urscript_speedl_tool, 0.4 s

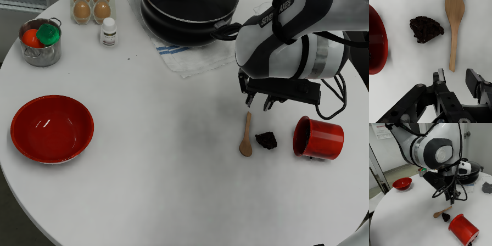R 286 798 631, 0 100 -1, -98 0 19, 31. Camera 862, 12 81 57, 99 -15 0

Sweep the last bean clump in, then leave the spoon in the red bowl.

speedl(in_tool([-0.001, -0.001, -0.005, 0.01, 0.00, 0.00]), a=5)
rq_move(164)
